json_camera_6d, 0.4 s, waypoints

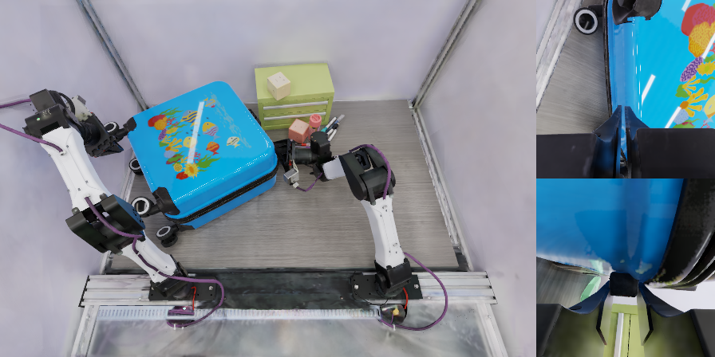R 9 -106 1064, -99 1 12, -11 -51 -86, 25. L -435 -91 847, 4 -8 100, 81 -59 -8, 0. Camera 951, -4 -50 -87
{"right": {"position": [0.009, -0.106, 1.064], "rotation": [-0.056, 0.862, -0.503, -0.111, -0.506, -0.855], "gripper": 0.025}, "left": {"position": [-0.435, -0.091, 0.847], "rotation": [-0.591, -0.806, -0.040, 0.806, -0.587, -0.077], "gripper": 0.000}}

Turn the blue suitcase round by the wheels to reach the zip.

{"right": {"position": [-0.004, -0.032, 1.027], "rotation": [0.056, 0.845, -0.532, -0.099, -0.526, -0.845], "gripper": 0.000}, "left": {"position": [-0.435, -0.091, 0.847], "rotation": [-0.595, -0.803, -0.036, 0.803, -0.591, -0.077], "gripper": 0.000}}
